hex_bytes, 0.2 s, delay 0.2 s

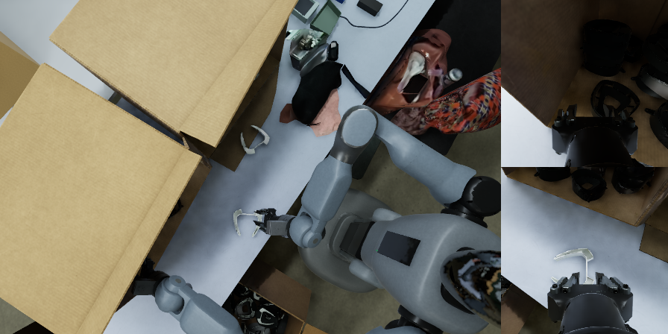R 8 1195 -64, -52 85 11, 8 -8 99, 32. L -438 1162 -244, -66 75 12, 19 1 98, 56. Camera 1258, -1 99 11, 100 1 0

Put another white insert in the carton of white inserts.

7FF7FC918800800800B106A07585D07F87FE80B518
